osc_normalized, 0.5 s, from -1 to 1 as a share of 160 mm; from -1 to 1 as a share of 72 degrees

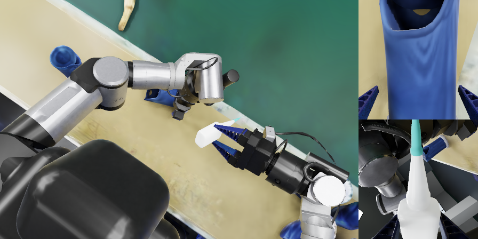R 322 -92 271, 2 98 -19, -54 -15 -83, 48. L 404 87 30, -12 36 -93, 96 30 -1, 103. Camera 149 -102 1029, 19 14 -97, 56 -83 -1

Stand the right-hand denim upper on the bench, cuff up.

[0.000, 0.000, 0.000, 0.000, 0.000, 0.000, 0.93, -0.001, 0.001, -0.002, -0.001, 0.001, -0.002, -0.99]
